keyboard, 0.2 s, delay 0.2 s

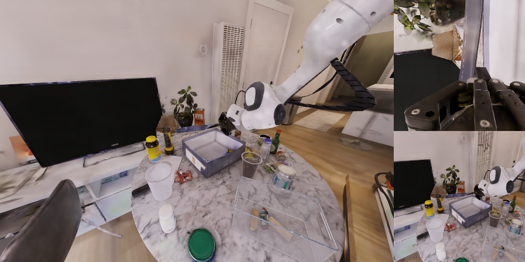R 113 289 652, -47 43 77, 19 90 -39, 2. Camera 527, -1 44 90, 100 3 0

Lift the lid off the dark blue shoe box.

> a4 f20 w9 k1 x2
